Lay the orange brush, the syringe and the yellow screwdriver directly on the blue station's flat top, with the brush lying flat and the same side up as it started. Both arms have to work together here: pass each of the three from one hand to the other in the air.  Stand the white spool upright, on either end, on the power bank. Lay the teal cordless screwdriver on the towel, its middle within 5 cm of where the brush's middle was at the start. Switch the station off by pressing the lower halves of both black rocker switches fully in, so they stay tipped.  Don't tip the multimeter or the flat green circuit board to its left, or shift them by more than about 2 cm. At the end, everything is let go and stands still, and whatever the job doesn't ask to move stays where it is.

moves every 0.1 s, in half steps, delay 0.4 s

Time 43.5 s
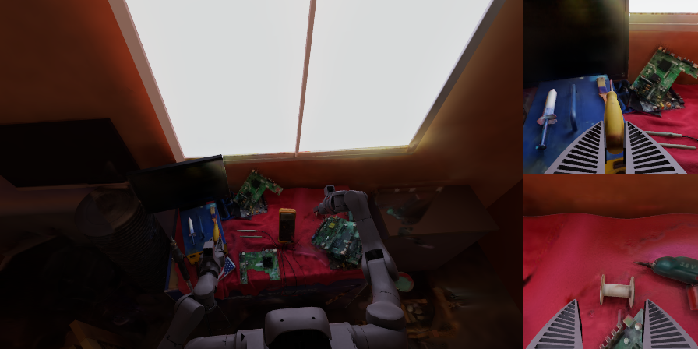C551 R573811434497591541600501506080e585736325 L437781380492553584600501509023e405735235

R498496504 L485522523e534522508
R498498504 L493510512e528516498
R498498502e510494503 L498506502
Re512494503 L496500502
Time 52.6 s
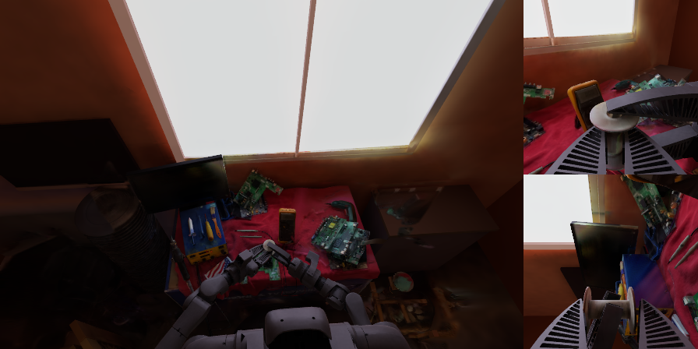C551 R500784370420499560501600503068e579759243 L501785371569535563567501425021e400733245

hold
hold
hold
R510500493
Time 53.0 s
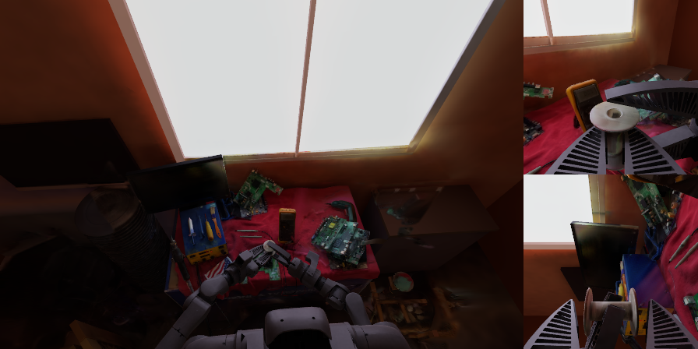C551 R500784370420499560501600503090e579759243 L502785370570535562566501425021e400733245

R521500485
R545498479500500496500
R566498474500500492500
R582500497497498480500 L486504499500498500490
R591500521496496470500 L470508496500496500490
R597494550498494462500 L434518490498488500490
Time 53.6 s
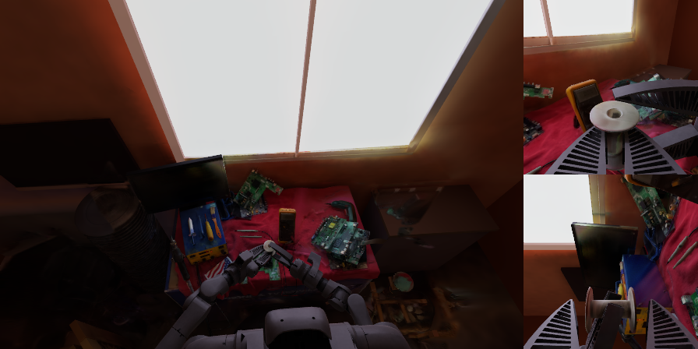C551 R503784368420500560502600503090e582759242 L502785370570535562566501425021e400732245

R600492566499492456500 L411528483498484500490
R604488576499492454500 L393538476496480498490
R606488578499494452500 L383540475496480498490
R609488581499494452500 L380542471496478498490
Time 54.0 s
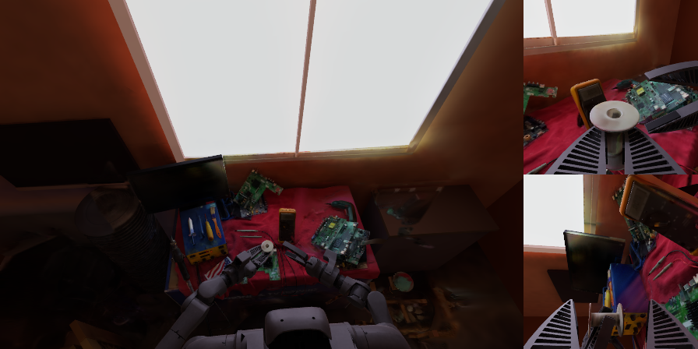C551 R521784370421514560518598500090e592756243 L497785370568535564568502427021e399731242

R609486583499494452500 L379540473496478498490e518486439
R611494585499494452491 L379540473496478496490
R607502581499494454491 L377538475498478498490
R607516581499496456495 L389542477498480498490
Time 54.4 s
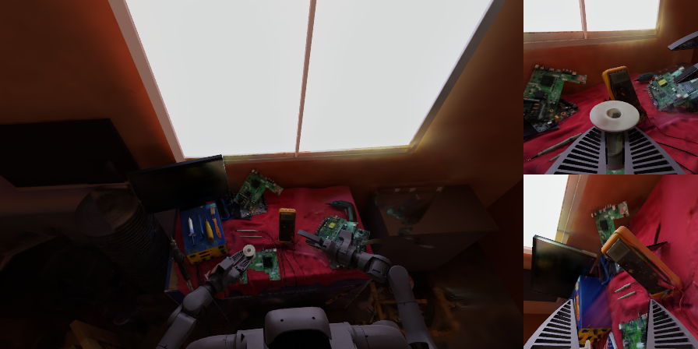C551 R542784384427540555548588499090e608752260 L475791367559535573577503436021e399725231

R605528580501496458500 L401546482498480498490
R605538580501496458500 L428554490500486498490
R599536580500496460500e509450585 L454558495500492498490
R599534582500496460500e501450584 L478544503
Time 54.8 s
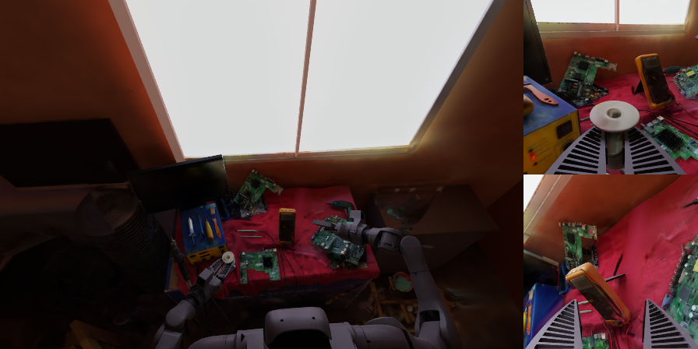C551 R563786399442563551573568499081e619743280 L452798362548535580585502448021e402723222

R611526589503498458500 L490528505
R601526586500496460500 L496514504
R589532583500496462500 L496504504
R581526581500496466500 L498500504
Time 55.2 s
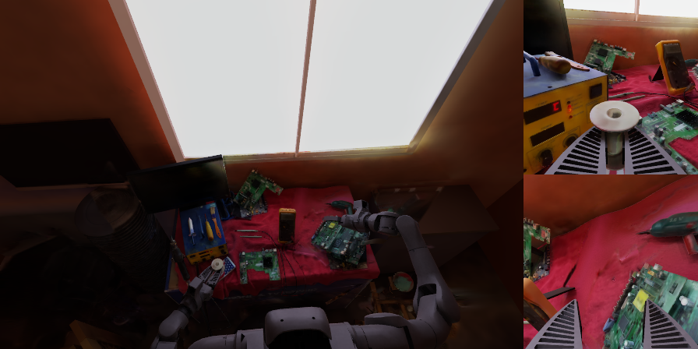C551 R582799412462580547590543501081e621735297 L440809359542536583589500455021e405727221

R574526575500496468500
R550510561503498478500
R525500546503500488500
R513500525502500494500
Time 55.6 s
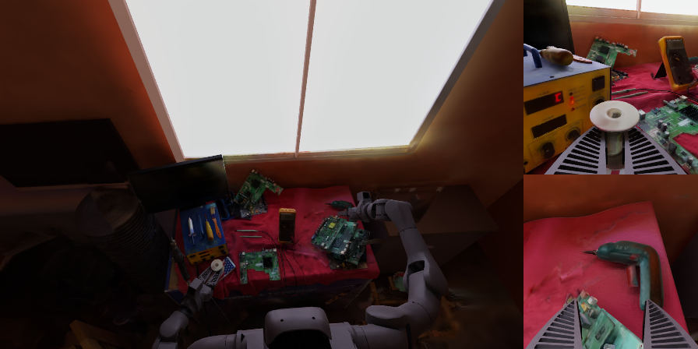C551 R604810425486589544599514503081e616729312 L439812360542535584589501455021e406729222

R499494514e502490506
R498496506
R506492506
R504494506
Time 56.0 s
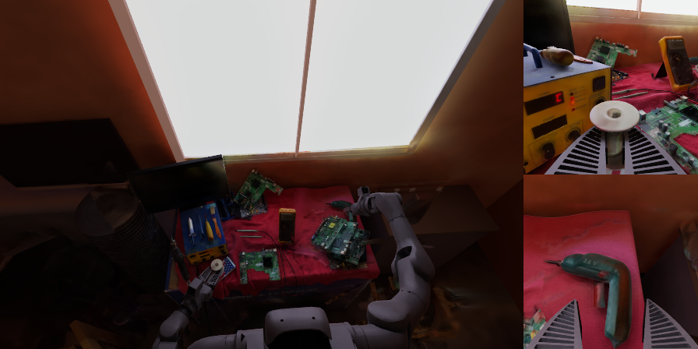C551 R614814434499590544600500504081e610726321 L439812360542535584589501455021e406729222

R500496504
R500496504
hold
hold
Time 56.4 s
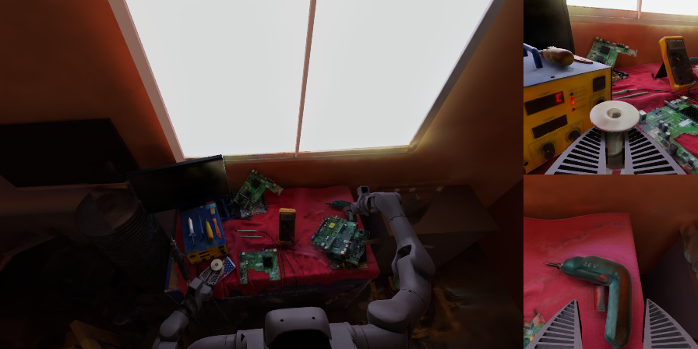C551 R614814435499590544600499504081e610725321 L439812360542535584589501455021e406729222

hold
hold
R502508502 L500504500
R502516504 L500508500
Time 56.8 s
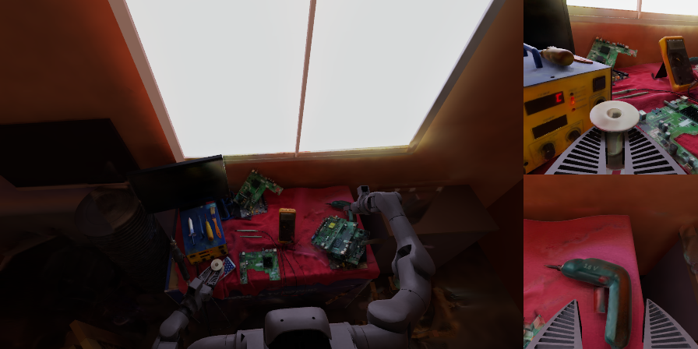C551 R614813436499589545600499504081e610725321 L439812360542535584589501455021e406729222

R501532510 L500516500
R501544516 L498522502
R499550518 L498522502
R497550520 L498520504
R495540516 L498514502
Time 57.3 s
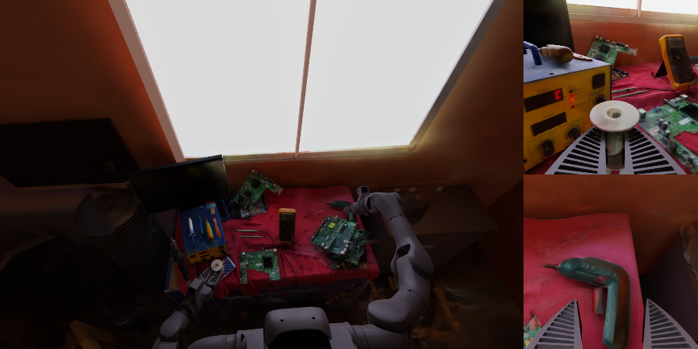C551 R615816436499589545600499504081e608725322 L439813360542536584589500455021e407730223

R493528512 L498506504
R494516508 L500502502500498500530
R496510504 L500500502500500500530
R498504502500500500460 L500498500500500500526
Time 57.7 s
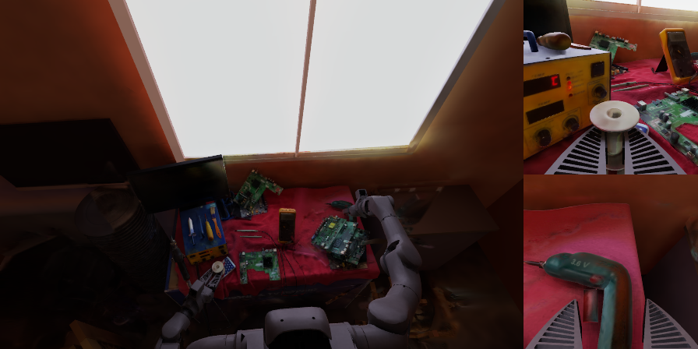C551 R616826439499590544600499504081e602726326 L439818360542536583589500455021e408733224

R498502500498500500460 L500500500500500500506
R500502500498500500460
R500500500500498500460
R500502498500498500460
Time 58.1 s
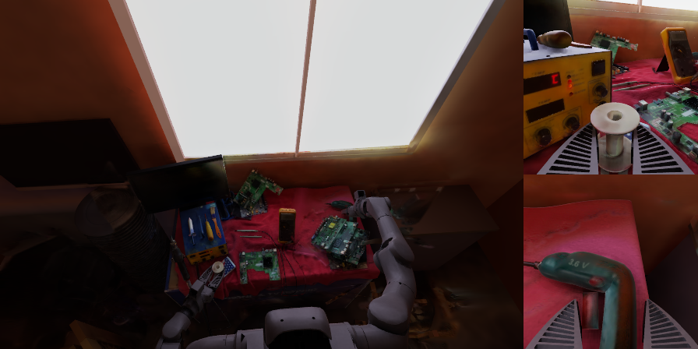C551 R615829440499589545600499504073e597726329 L439819360542535584589500455046e408733225

R500502498
hold
hold
hold
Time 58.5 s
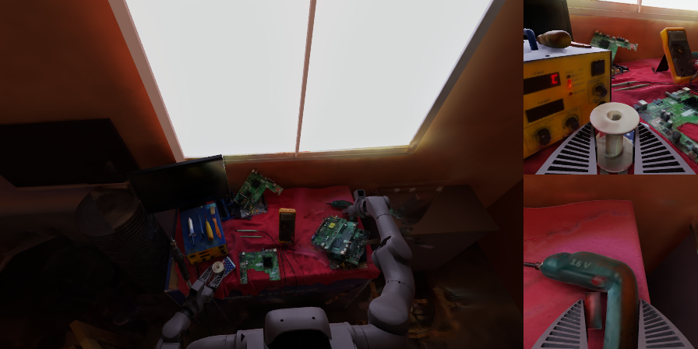C551 R615829440499590544600499505066e596726329 L439819360542535584589500455048e408733225

hold
R500488498 L495496490
R500476498 L489492477
R498448500 L481474457500496500500
R500426500 L478462441
R494406496 L488440435498484500521
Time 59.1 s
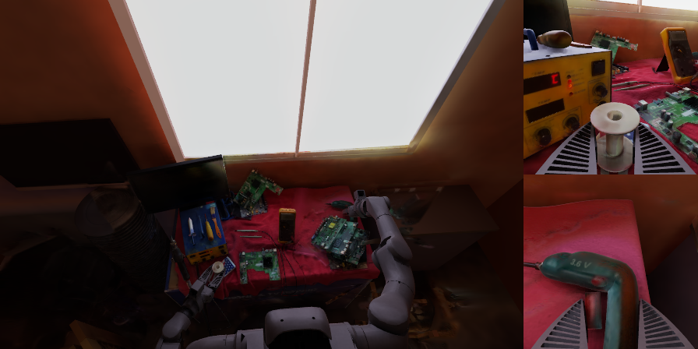C551 R615829440499590544600499505066e597725329 L439819360542535584589501455048e408733224

R491398489 L498420438496474500521
R473406474500496500490 L516412441494468498512
R460416464500490500490 L519410451492464500500
R443452443500474500490 L516432465494472500500
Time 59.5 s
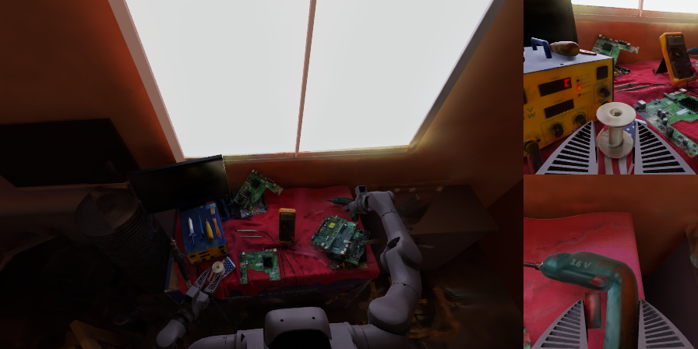C551 R614818440499590544600499505066e603724327 L435812352538535586591502459053e408726216

R438480430500464500490 L512456475496484500500
R429504414498454500490 L505482486498492500500
R425514409498446498490 L502496494e513498489
R425518411500444498490e562470442
